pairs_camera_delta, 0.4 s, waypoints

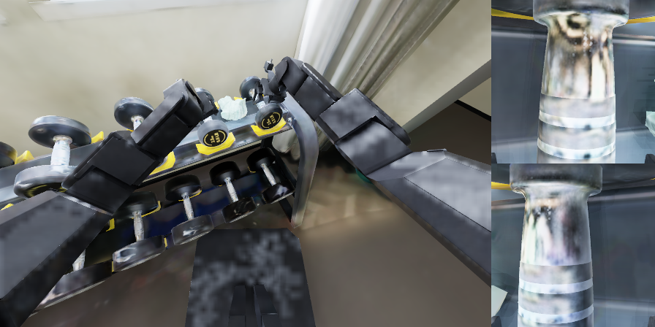R 67 -259 581, -44 22 87, 87 -14 48, 71. L -151 -177 533, 12 2 99, 87 -49 -10, 71. Base. Camera 422, 1 -51 -86

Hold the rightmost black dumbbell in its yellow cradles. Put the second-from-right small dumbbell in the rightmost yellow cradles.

R: position x=-2 y=+2 z=+1 rotation rx=-0.3 ry=+0.0 rz=+0.0 grip=-1 | L: position x=+0 y=+0 z=+1 grip=-1 | base forward=+0 left=+0 turn_left=+0.0
